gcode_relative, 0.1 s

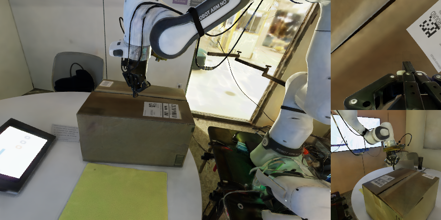R 604 -47 330, 3 -19 -98, -86 49 -13, 0. Camera 467 527 628, 1 -86 -52, -98 -10 15

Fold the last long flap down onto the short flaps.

G91 G1 X2.0 Y7.9 Z-0.4 A-0.6 B0.0 C0.6 S0.0
